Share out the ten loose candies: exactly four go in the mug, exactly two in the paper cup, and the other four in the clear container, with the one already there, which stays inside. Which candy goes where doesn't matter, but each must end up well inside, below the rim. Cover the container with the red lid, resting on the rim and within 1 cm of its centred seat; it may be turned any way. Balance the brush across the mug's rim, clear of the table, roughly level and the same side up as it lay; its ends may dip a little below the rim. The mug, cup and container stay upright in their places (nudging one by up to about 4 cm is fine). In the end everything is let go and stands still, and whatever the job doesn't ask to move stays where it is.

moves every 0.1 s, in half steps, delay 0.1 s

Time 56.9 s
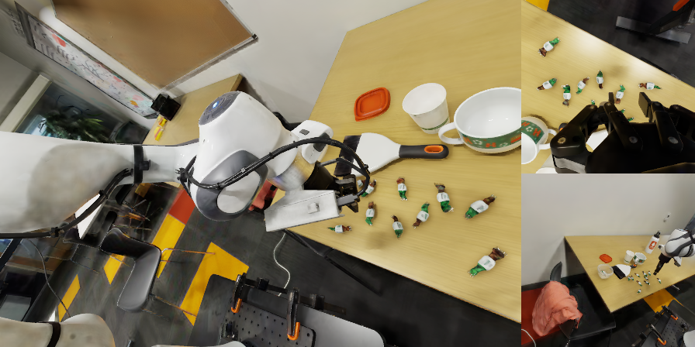C536 R457622319501600496401502515042e389475273

R552592503504496502500
R548592507
R533568507
R524562509
R518556511504498502500
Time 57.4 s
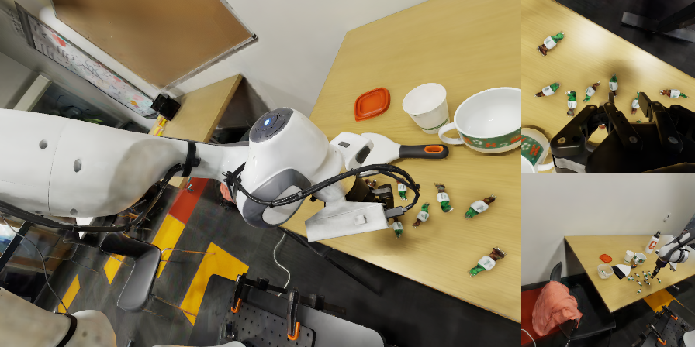C536 R466637318501600497401501513042e400484282

R514552512
R513548510
R510540507
R507532510503498500500
R504526509
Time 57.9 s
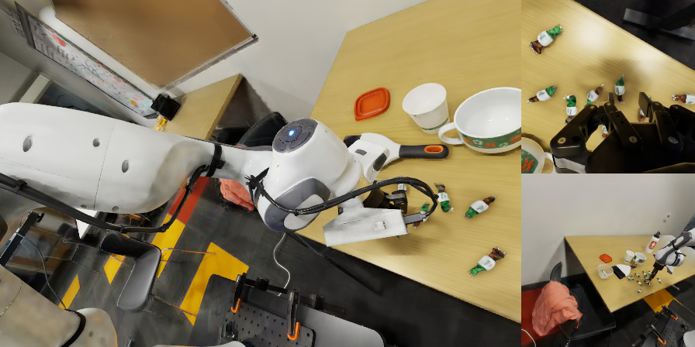C536 R468646318500600498401500513042e406490285

R502522509
R500520507
R499520508504500502500
R499520508
R500514507
